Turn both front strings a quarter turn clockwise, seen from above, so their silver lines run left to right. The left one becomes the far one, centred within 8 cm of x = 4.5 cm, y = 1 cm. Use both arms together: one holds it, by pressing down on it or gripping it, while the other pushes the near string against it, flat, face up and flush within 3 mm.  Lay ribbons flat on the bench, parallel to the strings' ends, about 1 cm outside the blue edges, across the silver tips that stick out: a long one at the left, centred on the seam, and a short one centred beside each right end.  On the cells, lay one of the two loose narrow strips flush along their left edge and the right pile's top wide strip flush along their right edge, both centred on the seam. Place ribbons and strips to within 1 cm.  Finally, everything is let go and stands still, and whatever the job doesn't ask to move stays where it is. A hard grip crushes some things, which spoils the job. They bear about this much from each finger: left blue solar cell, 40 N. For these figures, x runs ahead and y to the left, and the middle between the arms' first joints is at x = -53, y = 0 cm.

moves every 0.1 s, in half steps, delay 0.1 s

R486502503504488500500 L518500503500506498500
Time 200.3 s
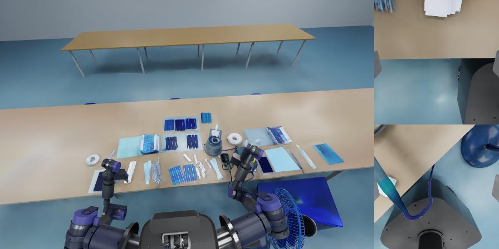C548 R597801384500600494578497437090e578790338 L364810368499600500600501508089e362797312

R470504504508476503500 L530500508500510498500
R441508508512454499500 L563500516500522500500
R419510513514436495500 L589500520498530500500
R403512514516424495500 L609500525498534500500
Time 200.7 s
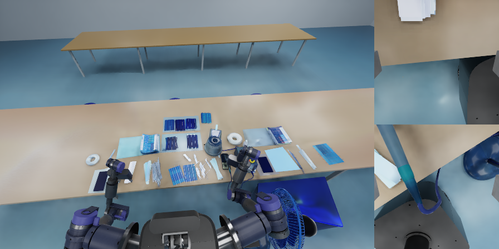C548 R589802385501600501591500459090e576791334 L374811370501600501600499496089e366797313

R399512513518422497500e461516451 L612500528500536502500
R397512513520422499500e469514454 L613500526500538502500
R395510513518420503500 L613500526500538500500
R397512513518420505500 L614500528500538500500
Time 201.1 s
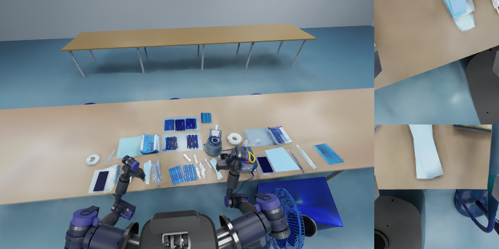C548 R567804388498599515598500518090e570795325 L400811375501600500595499468089e378795319

R397510513518422507500 L612500528500538502500
R397510511515422511500 L612500528500536502500
R395510511513420513500 L614500528500536502500
R393514511511422515500e513500511 L614502528500536502500e537464543
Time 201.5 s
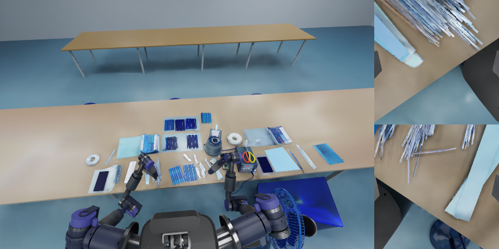C548 R546807391480596520570500571090e570797321 L426812380501600500582499442089e389790326

R393514513509424515500e512494523 L612506528500534500500e535460544
R391520515505424508500 L610510527500532502500
R387524512502426504500 L610512527502530502500
R387524514500430504500 L606514527502528502500
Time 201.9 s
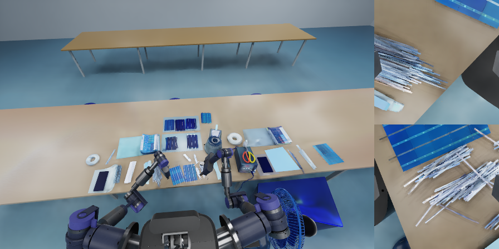C548 R523811393464593507519500598090e571795326 L451814385501600500564499423089e399782333

R393526513500436502500 L596514527500524502500e541448539
R421520509500454500500 L569508521500518500500e522454536
R447508506502472500500 L539504517500512500500
R472502502502486502500 L515500511
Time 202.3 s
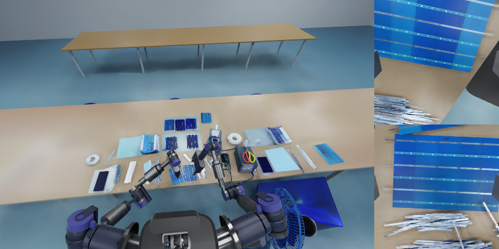C548 R505816396464593491478501598090e566788336 L471816388502600500550499413089e408774339

R488498499 L497500508
R494498498 L491500507
R494498500 L492500505
R494498500 L492500505
R494498500 L492500505
L494500504
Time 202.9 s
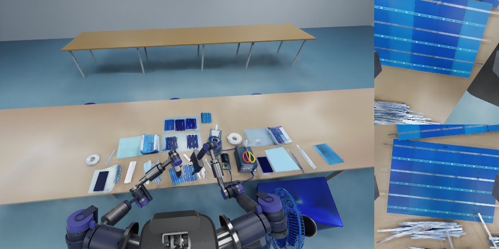C548 R503817396463593490474500597090e565787337 L472816389502600500549499413089e409772340

L496500502
hold
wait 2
R500512502 L498512504
R498524504 L498524506
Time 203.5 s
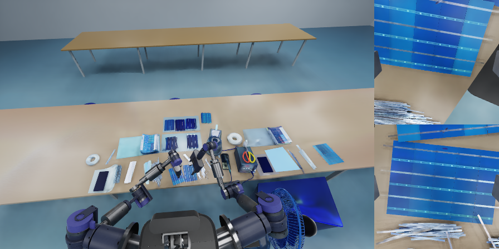C548 R502817396463592490474500597090e565787337 L472817389502600500549499413089e408772340

R497548508 L493546512
R495566510 L491564515e476504504
R497562508 L491562513e474502506
R500554506 L493552510
